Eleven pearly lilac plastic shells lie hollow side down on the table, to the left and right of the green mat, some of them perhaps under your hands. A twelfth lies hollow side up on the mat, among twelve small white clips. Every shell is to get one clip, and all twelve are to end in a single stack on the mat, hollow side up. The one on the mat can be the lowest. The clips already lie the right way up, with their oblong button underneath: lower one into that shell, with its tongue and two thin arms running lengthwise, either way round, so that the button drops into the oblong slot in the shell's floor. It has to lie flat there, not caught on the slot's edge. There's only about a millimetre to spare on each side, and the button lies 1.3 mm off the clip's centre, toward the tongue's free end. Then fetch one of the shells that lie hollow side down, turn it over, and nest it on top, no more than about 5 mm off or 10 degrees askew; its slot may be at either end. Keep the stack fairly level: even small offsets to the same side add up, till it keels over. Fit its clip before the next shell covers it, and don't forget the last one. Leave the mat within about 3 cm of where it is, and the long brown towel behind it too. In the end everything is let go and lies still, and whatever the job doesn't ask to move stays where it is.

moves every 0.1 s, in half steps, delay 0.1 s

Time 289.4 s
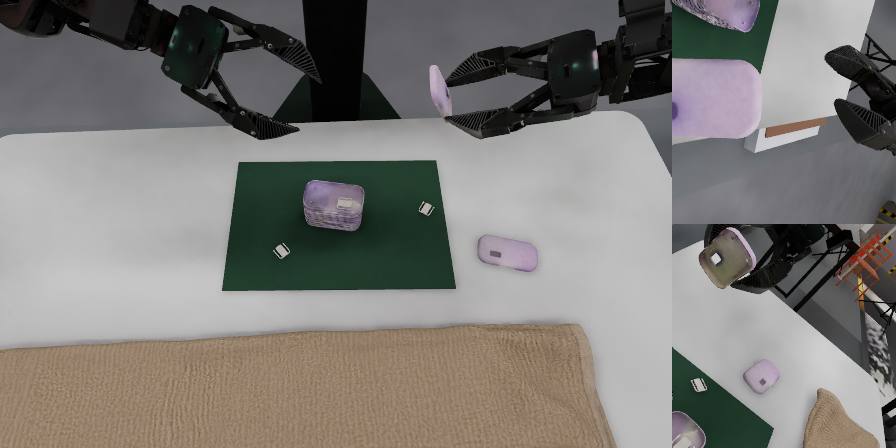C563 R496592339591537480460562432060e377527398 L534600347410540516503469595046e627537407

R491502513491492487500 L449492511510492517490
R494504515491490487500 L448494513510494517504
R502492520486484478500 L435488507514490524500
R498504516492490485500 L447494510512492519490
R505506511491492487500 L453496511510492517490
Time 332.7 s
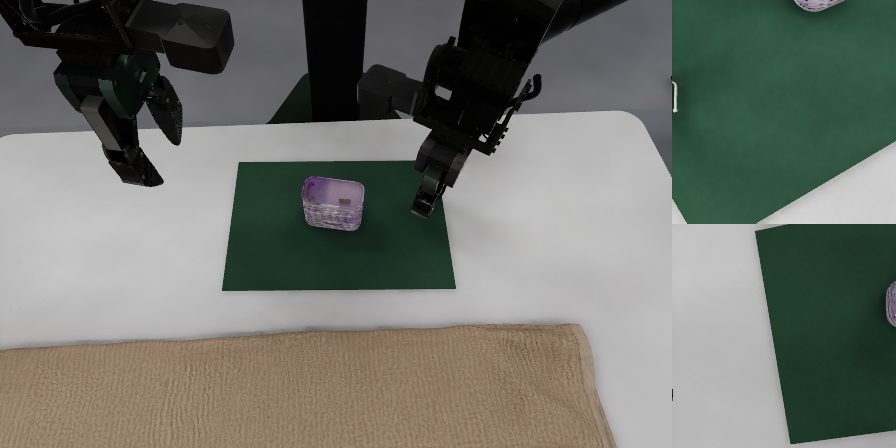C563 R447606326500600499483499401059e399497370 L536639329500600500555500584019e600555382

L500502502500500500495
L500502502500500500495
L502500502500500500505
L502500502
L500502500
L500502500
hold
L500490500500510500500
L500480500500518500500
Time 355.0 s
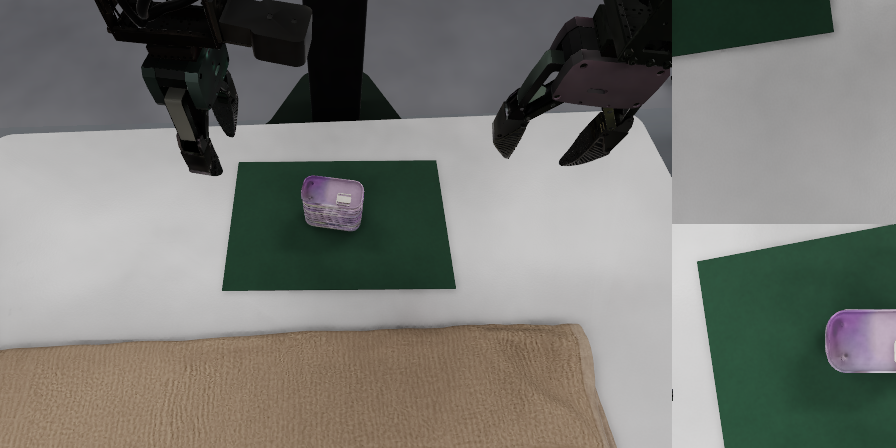C563 R464609332500600500485500401059e410499362 L559600321500600500599500484062e609524375

done
